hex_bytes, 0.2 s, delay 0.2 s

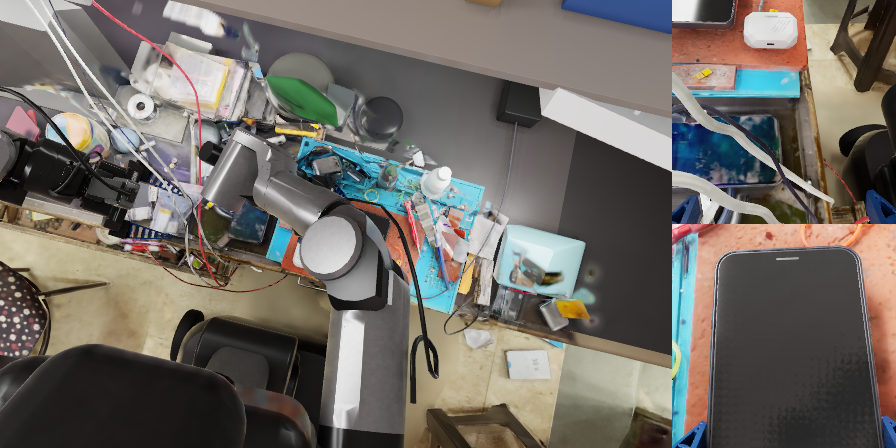R 11 914 113, 59 79 -19, -31 0 -95, 78. L -288 816 114, 79 56 -27, -28 -6 -96, 72. Camera 942, 1 99 12, 100 -1 0

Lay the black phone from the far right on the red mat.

7E87F781F800800800A1680080080080080080048D
